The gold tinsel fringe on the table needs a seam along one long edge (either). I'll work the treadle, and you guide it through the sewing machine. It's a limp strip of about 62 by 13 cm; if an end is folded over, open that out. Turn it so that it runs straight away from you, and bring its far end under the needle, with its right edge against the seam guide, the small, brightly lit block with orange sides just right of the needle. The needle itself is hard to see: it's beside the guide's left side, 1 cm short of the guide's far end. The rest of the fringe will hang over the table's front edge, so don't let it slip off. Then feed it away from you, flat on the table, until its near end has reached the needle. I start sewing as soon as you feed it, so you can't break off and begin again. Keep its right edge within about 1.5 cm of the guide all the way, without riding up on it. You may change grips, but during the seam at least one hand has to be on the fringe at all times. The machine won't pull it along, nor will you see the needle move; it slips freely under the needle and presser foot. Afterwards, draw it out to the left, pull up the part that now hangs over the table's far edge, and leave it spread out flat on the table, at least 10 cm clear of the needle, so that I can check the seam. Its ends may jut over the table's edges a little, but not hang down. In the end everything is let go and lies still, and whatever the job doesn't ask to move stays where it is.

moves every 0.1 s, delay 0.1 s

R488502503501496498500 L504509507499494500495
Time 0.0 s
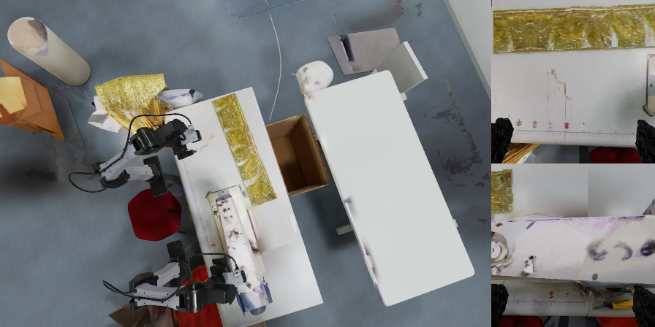C584 R489783176544588515528502404094 L444783306545588516532500405094

R477504506501493496500 L507517513499487501495
R455507511503486493500 L514533526498475501489
R439502517505480487500 L520541536498466501491
R431502523507475484500 L525548544499459500486
R431503526507473484500 L528548548500456499490
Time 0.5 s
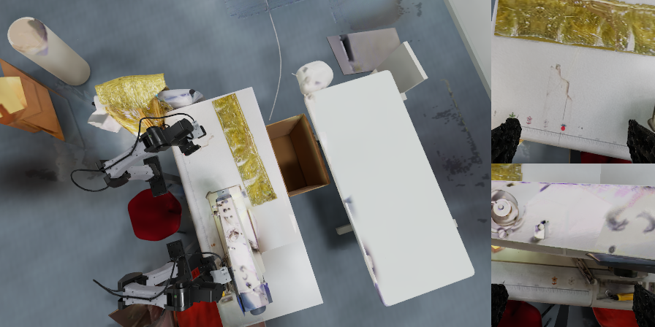C584 R474788177545587520538502407094 L447795312536591520551499414079

R441515534507473486492 L529546550501454498486
R449528542507473490492 L529544550502453497491
R462539550508476493484 L527546550502452498487
R477541550509483493488 L524548549501452499491
R490541547509492492483 L522547547501452499486
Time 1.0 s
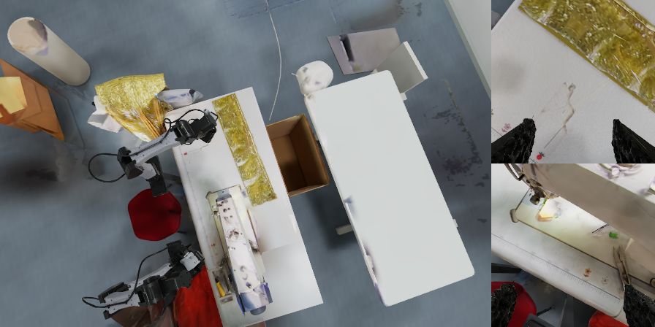C584 R448801191542580544572501430078 L457817328517593532587501451058

R498538545511498491488 L523541547503452498490
R503534546513502491483 L521539546504453497490
R504532548515502491489 L518542543504454497494
R501531552516500491483 L512546535503457498493
R498530556517497491488 L509547529502460499500
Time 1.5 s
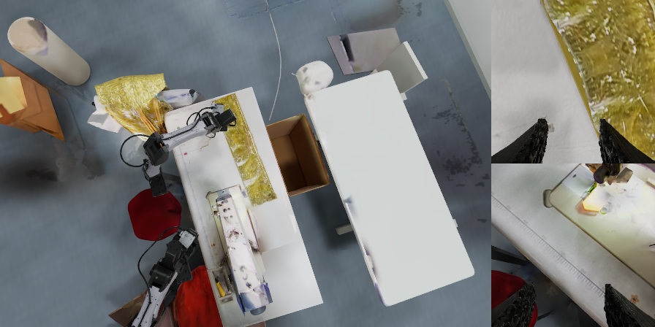C584 R439825207534578553585499447050 L466839342497594533600503502040

R497525555516497493485 L504534521502468499500
R497521554516497494491 L502521517503475499500
R500508546516498495493 L497507512503484500500
R501498538517499495500 L496500510503490501500
R503487528516501496500 L494499508502494502500
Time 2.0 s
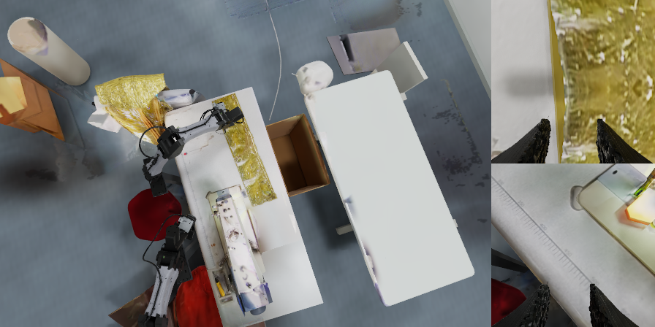C584 R435843222532574559589497455031 L470852347490595530595500532037

R503484520513501497500 L493500507502495503500
R503485514510502498500 L493500506502496504500
R503489509507502499500 L493500506502497504500
R503491507506502499500 L493501504501498504500
R502492506505501499500 L492501501500498504500
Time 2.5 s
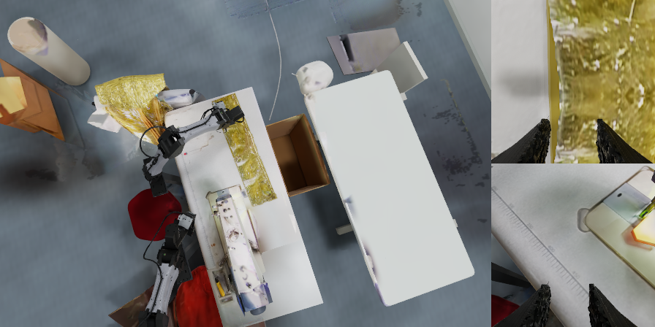C584 R435841226533568565589499455031 L471851349490594532594498535037

R502494504504501499500 L493501499499499503500
R501497502 L496500498
L498500498
hold
hold
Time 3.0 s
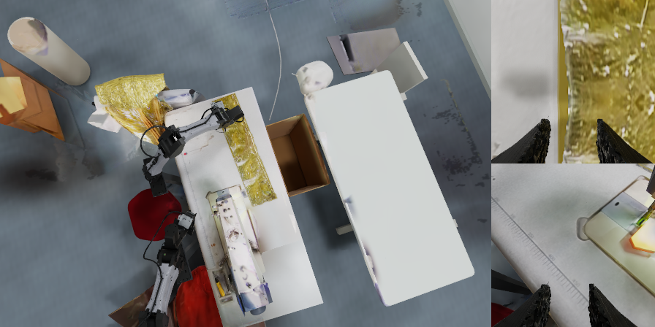C584 R436840228535566567589500454031 L469851349486594532593501537037

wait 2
L499512499
L498524499
L498527499
L499525499
L501517501
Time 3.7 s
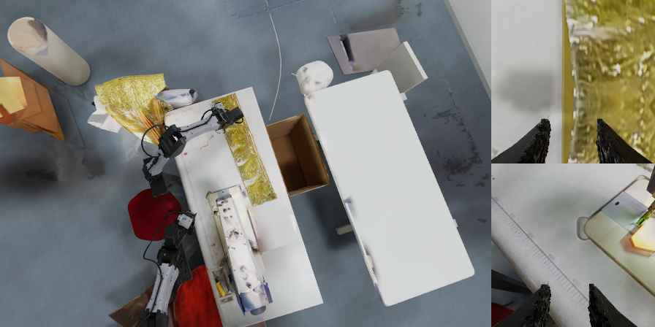C584 R436840228535566567589500454031 L467856348485594531593503537037

L502510502
L501508501501501498487
L500508500501501499487
L500508500500501499485
L500507500500501499492
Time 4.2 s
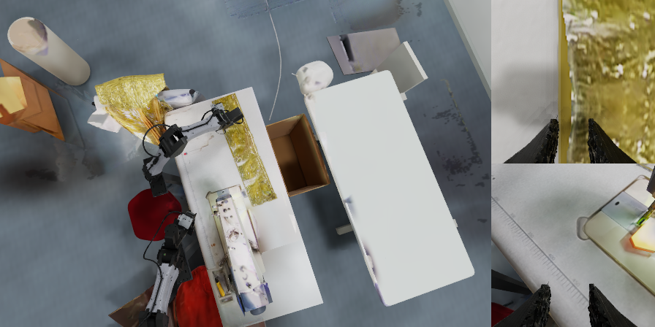C584 R436840228534566567589500454031 L468858348486594531593502537023

L500505500500501499491
L500504500500501500495
L500502500500501500494
L500502499
L500502499500501500495
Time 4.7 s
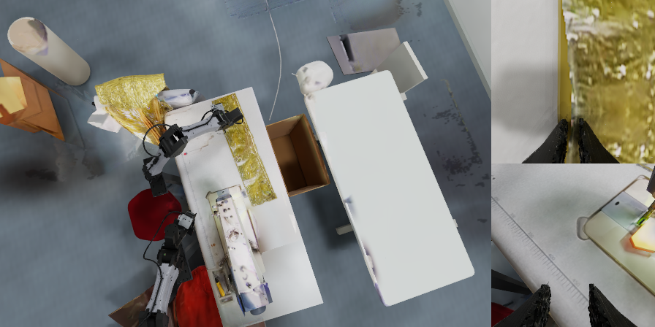C584 R436840228534566567589500454031 L468859349486594532593501537011

L500502499
L500502498499501500491
L500502498499501500491
L500501498499501500492
L500502498
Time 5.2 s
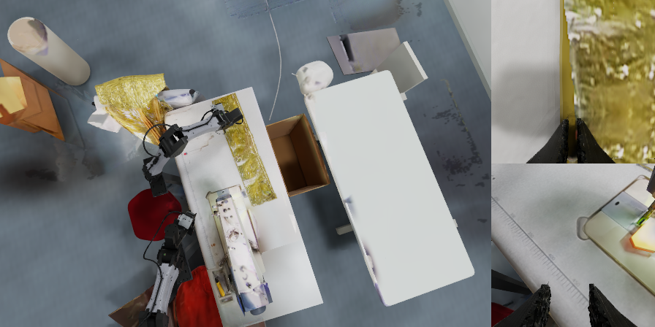C584 R436840228534566567589500454031 L468859349486594533593501537008

L500501498
L500501498
L500501498
L500501498
L500501498
L500501498
L500501498
L500501498
L500501498
L500499501
L499496504
L496495521499504500492
L493494538499508500492
L492494550499514500492
L497495553499519499492
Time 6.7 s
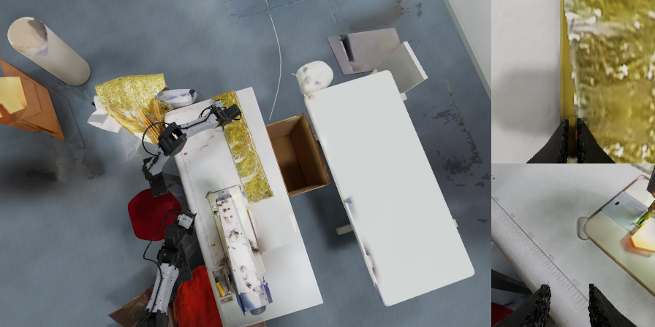C584 R436840228534566567589500454031 L465859356486593533594502534008

L505496543499524498492
L512496535499527498492
L516496525499528498492
L518496520499528497492
L519496514499526497492
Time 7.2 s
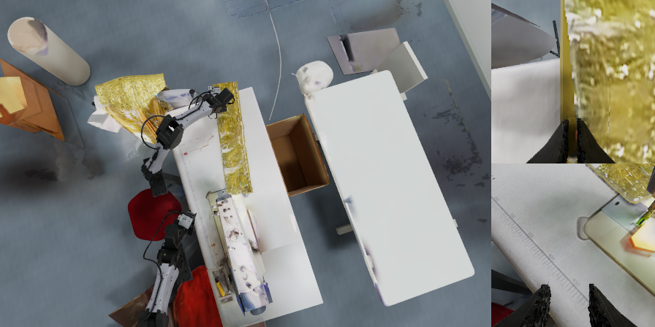C584 R436840228534566567589500454031 L461858371492594534599504511008

L520496510499524496492
L520496507499520496492
L519496505499515496492
L517496503499510496492
L515496503499507495492
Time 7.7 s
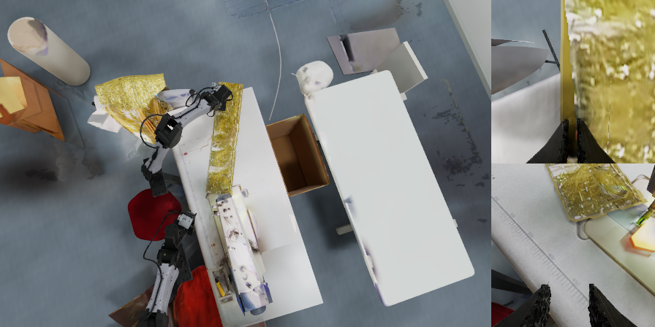C584 R436840228534566567589500454031 L462858374498594534599506489008

L514497502499505495492
L514497502499504495492
L512497502500502496492
L508497502500501497492
L505497501
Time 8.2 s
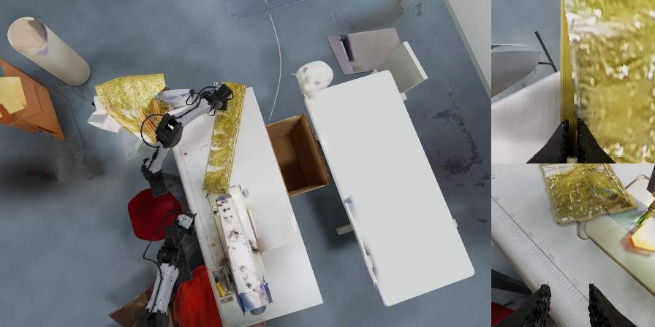C584 R436840228534566567589500454031 L465858375503594533599503484008

L503497501
L501498501
hold
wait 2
L496499490501504500492
L492499481501509500492
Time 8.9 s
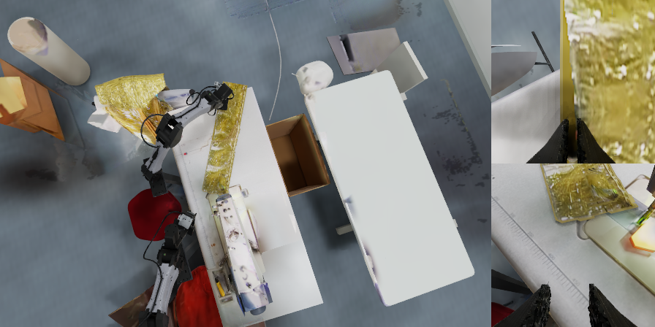C584 R436840228534566567589500454031 L466858375505594533599501484008

L484499460500514500492
L478497443499518501492
L479497430498520501492
L485497426499520500492
L486497426499518500492
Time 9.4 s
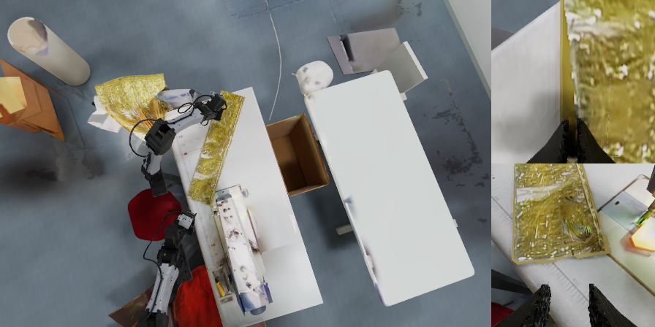C584 R436840228534566567589500454031 L459859360509594534595502469008

L485497426499516499492
L483497427499514499492
L481497428499513500492
L480497428499512500492
L479498429499511500492
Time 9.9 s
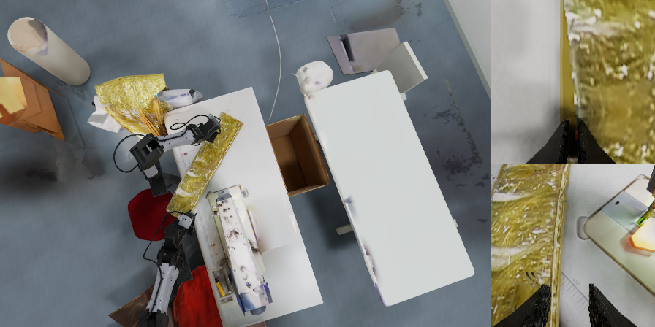C584 R436840228534566567589500454031 L454858331516594531587502450008

L480498430499511500492
L481498431499510499492
L482498432499511499492
L482499433500511500492
L481499435500511500492
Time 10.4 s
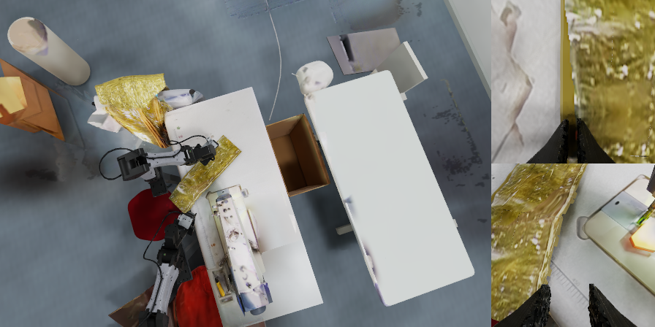C584 R436840228534566567589500454031 L451858302523594525573500431008

L478499437501510501492
L470499441502512501492
L464499445502514501492
L461499455502515503492
L462499464502515504492
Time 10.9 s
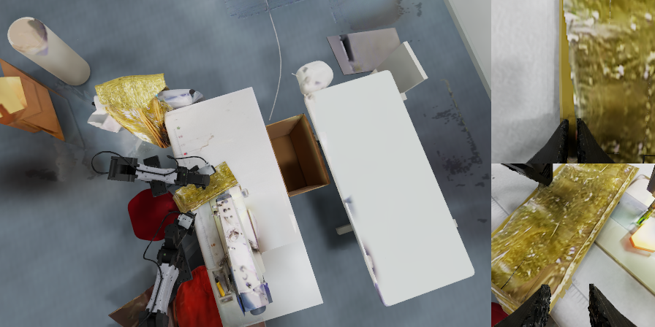C584 R436840228534566567589500454031 L446858273531594515550497414008

L466499475502513506492
L467500481502512507492
L470501490502508507492
L474502495501506506492
L479502500501502504492
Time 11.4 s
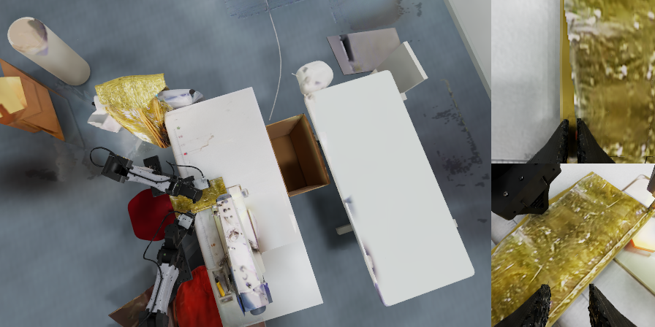C584 R436840228534566567589500454031 L440856260530595509532499405008

L482502503501501504492
L484502504501500503492
L485502504501499503492
L485502504
L486502504
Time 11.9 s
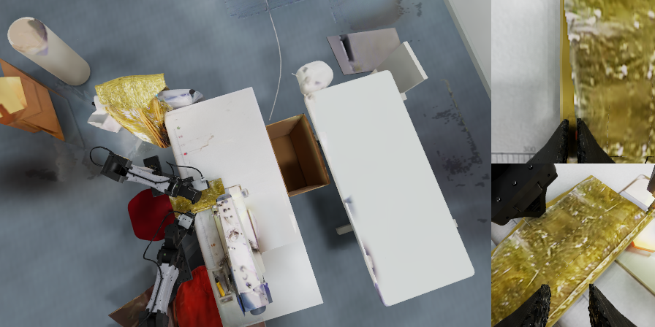C584 R436840228534566567589500454031 L438856260529595509530500405008

L487502504
L491502504
L495502502
L498501501
hold
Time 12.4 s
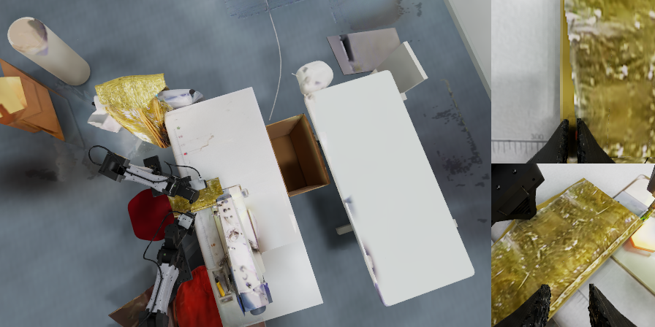C584 R436840228534566567589500454031 L435857261527596510531501405008

hold
hold
hold
hold
hold
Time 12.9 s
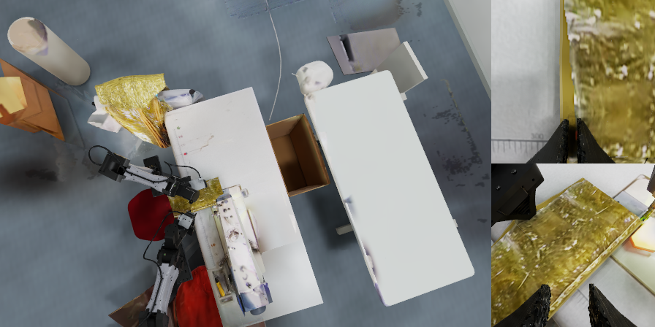C584 R436840228534566567589500454031 L435857261527596510531501405008

hold
hold
hold
hold
hold
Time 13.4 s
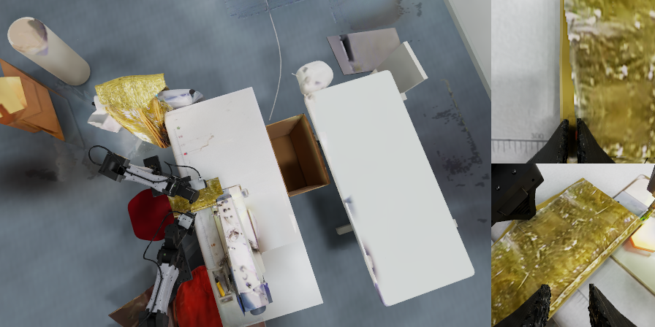C584 R436840228534566567589500454031 L435857261527596510531501405008

hold
hold
hold
hold
hold
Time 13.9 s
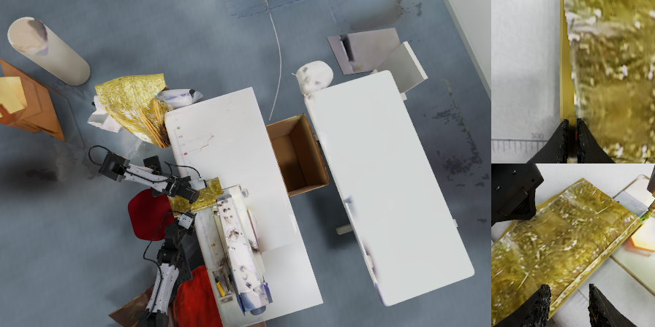C584 R436840228534566567589500454031 L435857261527596510531501405008

hold
hold
hold
hold
hold
hold
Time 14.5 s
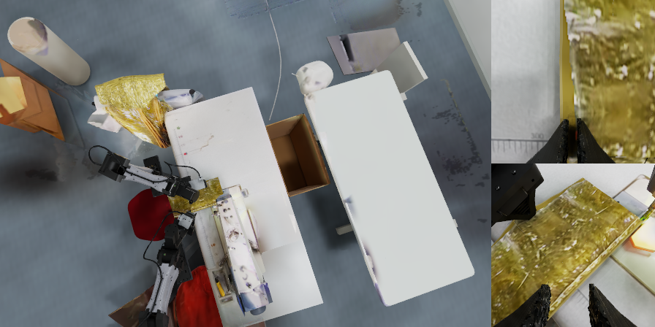C584 R436840228534566567589500454031 L435857261527596510531501405008

hold
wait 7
L503500502
L505500504500501500492
L518500508
L531500511500502499492
